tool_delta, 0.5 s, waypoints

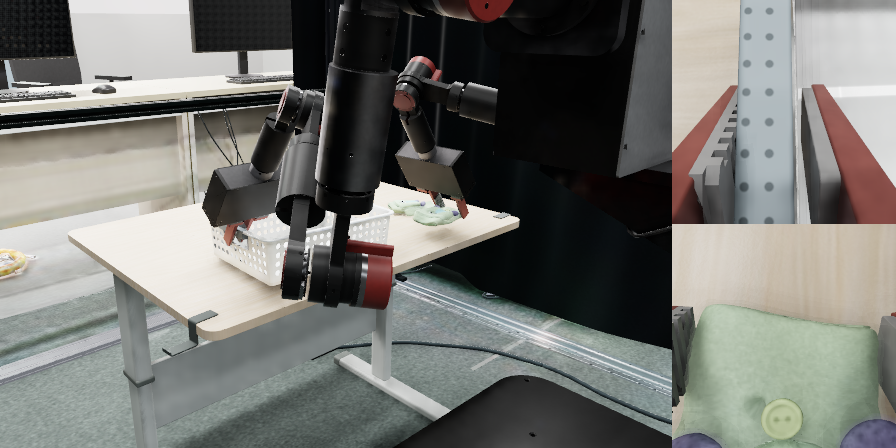R 243 371 1223, 41 82 39, 68 1 -73, 53. L -172 345 977, -37 81 45, 77 -1 64, 15. Camera 420, 0 32 95, 100 0 0

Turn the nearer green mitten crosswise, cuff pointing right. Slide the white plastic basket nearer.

R489500530496501504459 L477515487502500497485
